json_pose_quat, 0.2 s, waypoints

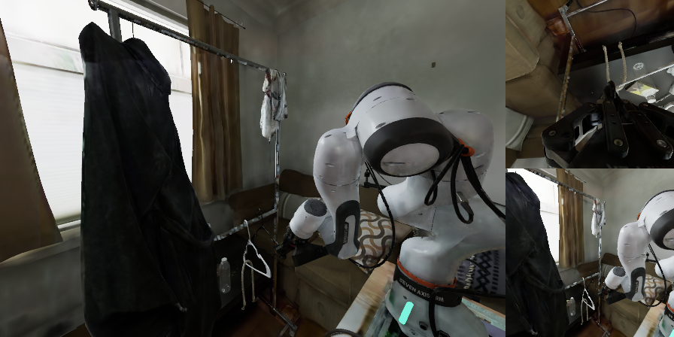R 418 123 343, 49 -14 -86, 25 97 -1, 6. Camera -32 646 862, 78 -60 -19, -61 -79 0
{"arm": {"position": [0.418, 0.123, 0.343], "rotation": [0.263, 0.118, 0.957, -0.039], "gripper": 0.006}}

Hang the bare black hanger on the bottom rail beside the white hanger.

{"arm": {"position": [0.412, 0.124, 0.323], "rotation": [0.270, 0.126, 0.954, -0.037], "gripper": 0.000}}
